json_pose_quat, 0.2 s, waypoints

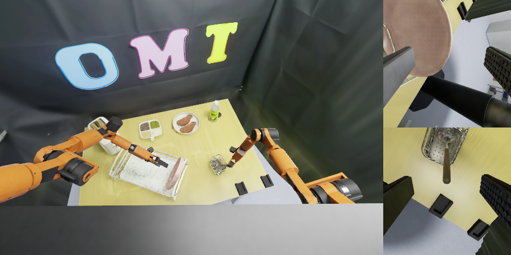R 491 -249 215, 8 10 -99, 78 -62 0, 72. L 438 133 277, -19 -73 -66, -38 -57 73, 73. Base. Camera 58 2 1183, 57 -2 -82, -1 -100 1
{"right": {"position": [0.491, -0.249, 0.215], "rotation": [0.026, -0.899, -0.433, -0.058], "gripper": 0.072}, "left": {"position": [0.438, 0.133, 0.277], "rotation": [0.411, 0.886, -0.215, -0.005], "gripper": 0.073}, "base": [0.000, 0.000, 0.000]}

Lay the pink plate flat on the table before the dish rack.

{"left": {"gripper": 0.071}}
